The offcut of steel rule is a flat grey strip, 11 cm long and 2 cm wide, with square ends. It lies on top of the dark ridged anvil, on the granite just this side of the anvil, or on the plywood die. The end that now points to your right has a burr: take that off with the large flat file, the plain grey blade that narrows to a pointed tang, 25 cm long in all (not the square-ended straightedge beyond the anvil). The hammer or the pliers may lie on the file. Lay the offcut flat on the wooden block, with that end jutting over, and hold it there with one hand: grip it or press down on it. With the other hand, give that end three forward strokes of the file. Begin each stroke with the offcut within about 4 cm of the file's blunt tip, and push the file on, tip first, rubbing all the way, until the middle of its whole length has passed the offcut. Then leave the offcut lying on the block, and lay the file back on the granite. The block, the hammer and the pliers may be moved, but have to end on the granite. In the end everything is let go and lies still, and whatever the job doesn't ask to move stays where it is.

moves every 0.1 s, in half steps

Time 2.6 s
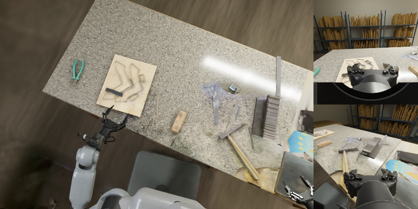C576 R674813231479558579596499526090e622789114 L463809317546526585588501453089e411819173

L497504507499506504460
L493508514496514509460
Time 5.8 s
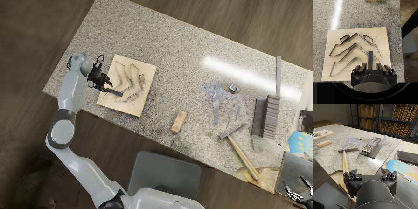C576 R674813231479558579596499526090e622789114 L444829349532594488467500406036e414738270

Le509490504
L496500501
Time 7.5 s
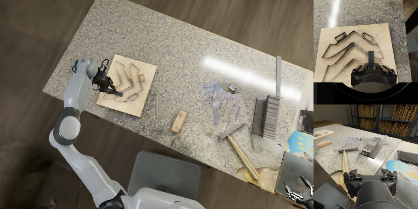C576 R674813231479558579596499526090e622789114 L447840348532594488465500406024e417739273

L496498501500498500475
L498500500500500500478
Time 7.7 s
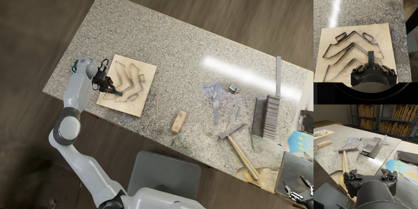C576 R674813231479558579596499526090e622789114 L447840348532594488465500406022e417739273

L498502500500500500478
L498502500500500500478
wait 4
L500496500
L500492500e508484500
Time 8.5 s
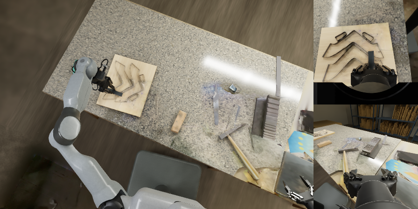C576 R674813231479558579596499526090e622789114 L447840348532594488465500406022e417739273

L502456500e507468494
L500424500
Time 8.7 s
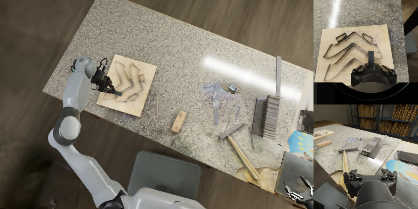C576 R674813231479558579596499526090e622789114 L447837347532594487465499406022e418737273

L503442503
L502480502
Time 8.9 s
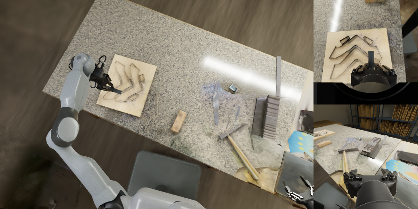C576 R674813231479558579596499526090e622789114 L447830348533594488465500406022e418734271

hold
hold
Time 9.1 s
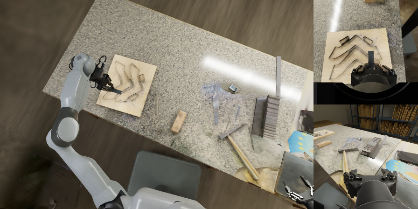C576 R674813231479558579596499526090e622789114 L447830348532594488465500406022e418733271

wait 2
L523500491
L545500480500498500490
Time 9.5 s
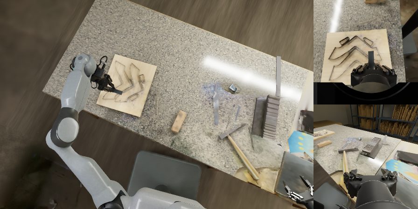C576 R674813231479558579596499526090e622789114 L450830347532594488466500406022e418733271

L563500468
L566502465500498500490
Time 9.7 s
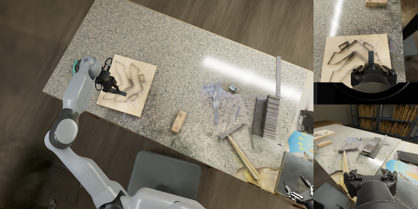C576 R674813231479558579596499526090e622789114 L456830344533594489467500405022e417730269

L568502463
L540502475e509478496
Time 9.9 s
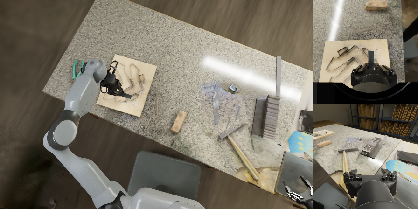C576 R674813231479558579596499526090e622789114 L462830341533594489468500405022e417728268

L542500477e512478498
L552502475500498502490
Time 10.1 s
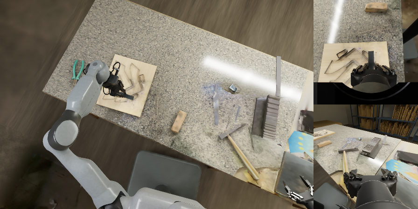C576 R674813231479558579596499526090e622789114 L466830339532594489469500405022e418726268

L568502465
L546500476
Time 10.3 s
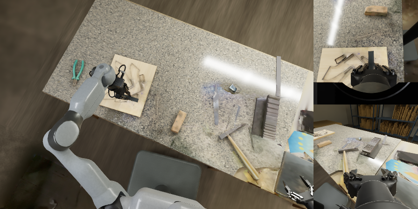C576 R674813231479558579596499526090e622789114 L472831336532594489469500405022e419725268

L546498478500498498490
L558498475
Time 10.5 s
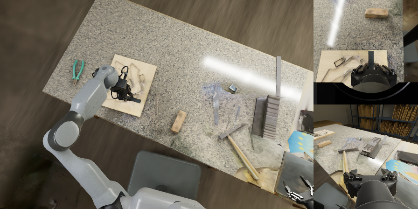C576 R674813231479558579596499526090e622789114 L476831334533594490471500404022e420724268

L572498464
L548498476
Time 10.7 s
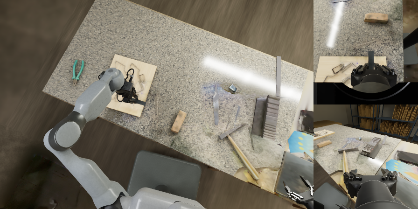C576 R674813231479558579596499526090e622789114 L483831331533594489470500405022e421722268

L546500478500500500490
L556500476
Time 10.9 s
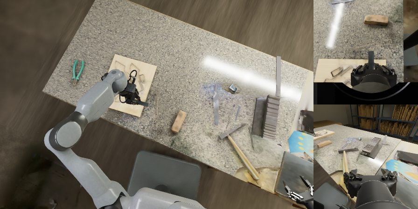C576 R674813231479558579596499526090e622789114 L487831329533594490472500404022e422722268

L572498464500498500490
L546498478
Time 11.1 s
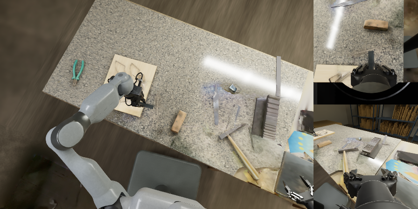C576 R674813231479558579596499526090e622789114 L493831326532594490473499404022e424720269

L546500476
L556500476
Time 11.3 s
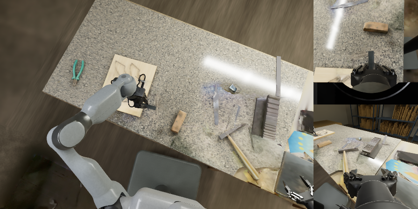C576 R674813231479558579596499526090e622789114 L497831324533594491473500404022e425720269

L570500465500500498490e517500511
L546502476e506504507
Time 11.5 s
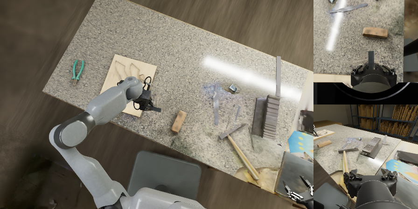C576 R674813231479558579596499526090e622789114 L503831322533594491474500404022e426719270

L546502476
L558502473500498500490
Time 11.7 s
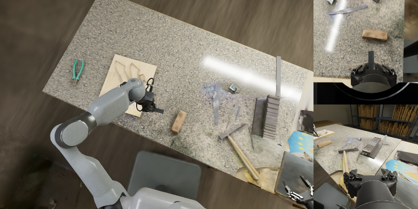C576 R674813231479558579596499526090e622789114 L506831320533594491474500403022e427720271

L570500465500498500490
L546502476
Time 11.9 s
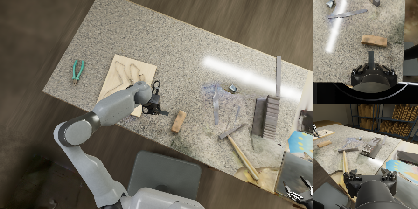C576 R674813231479558579596499526090e622789114 L514831316533594491475500403022e431719272

L544502476
L556502474500498500490
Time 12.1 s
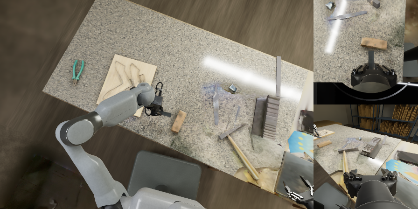C576 R674813231479558579596499526090e622789114 L518831314533594492476500403022e433719273

L572502462
L546502476
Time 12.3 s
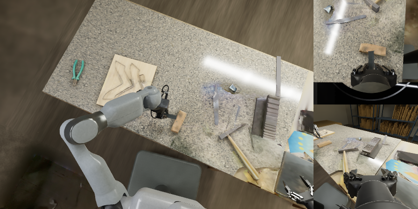C576 R674813231479558579596499526090e622789114 L525831311533594492476500403022e436718274

L539502480500500500490
L541500481
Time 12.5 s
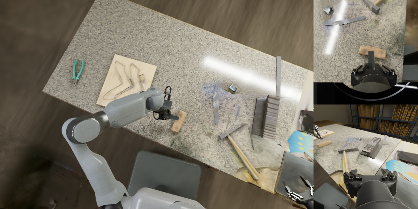C576 R674813231479558579596499526090e622789114 L528831309533594492477500403022e439718275

L548500476500500500490e542478503
L537502482e541476500
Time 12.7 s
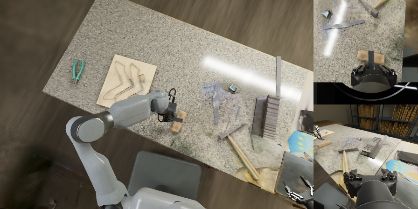C576 R674813231479558579596499526090e622789114 L533831307533594492478499403022e442716276

L524502489
L513500495502498500490
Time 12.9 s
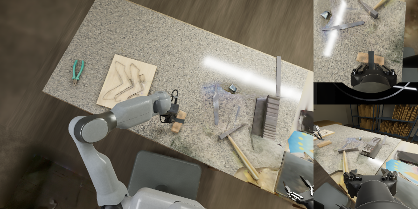C576 R674813231479558579596499526090e622789114 L535831306533594492478500402022e445715276

L513500495
L517498492e527480494
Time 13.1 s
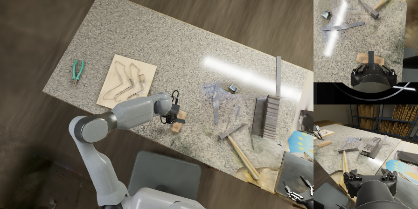C576 R674813231479558579596499526090e622789114 L536831305533594493479500402022e446714276

L519498492e533476493
L511500496
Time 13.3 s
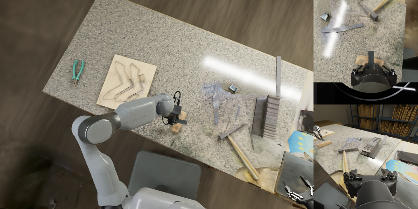C576 R674813231479558579596499526090e622789114 L538831304533594493478500402022e449712275

L511502496
L513500495
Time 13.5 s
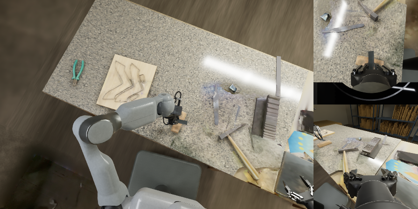C576 R674813231479558579596499526090e622789114 L539831304533594493479500402022e450712275

L511500496e522484495
L506500499e519486494
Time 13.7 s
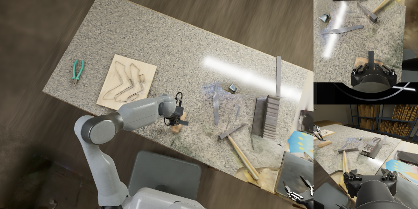C576 R674813231479558579596499526090e622789114 L540831303533594492478500402022e452711275

L499500504
hold
